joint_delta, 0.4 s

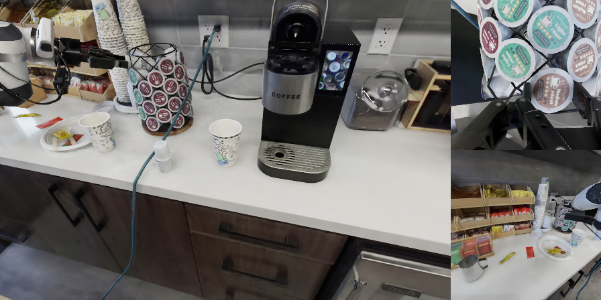R joints -100 -68 96 -130 -15 179 91, 679 -62 245, 64 -69 -34, 74 68 0, 49. Camera 67 -593 473, 75 26 -62, 30 -95 -3

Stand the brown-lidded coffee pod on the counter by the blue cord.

R608519467444506451493460
